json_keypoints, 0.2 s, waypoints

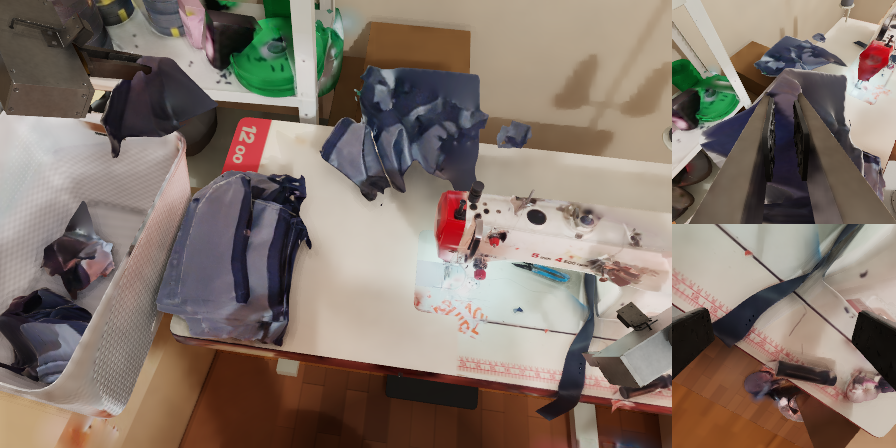R 414 -425 112, 31 2 -95, 59 -78 18, 94. L 571 310 430, 55 -61 -58, -77 -63 -8, 10. Camera 66 -30 930, 52 8 -85, 15 -99 0
{"right": {"points": [377.7, -426.9, 225.8, 380.4, -380.2, 101.5, 448.2, -469.6, 121.7]}, "left": {"points": [505.2, 383.2, 498.9, 559.8, 301.2, 428.7, 582.7, 319.8, 431.1]}}

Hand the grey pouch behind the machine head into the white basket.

{"right": {"points": [377.7, -426.4, 225.8, 380.4, -379.6, 101.5, 448.2, -469.0, 121.6]}, "left": {"points": [525.5, 452.3, 435.7, 597.2, 394.6, 358.1, 608.8, 410.9, 359.2]}}
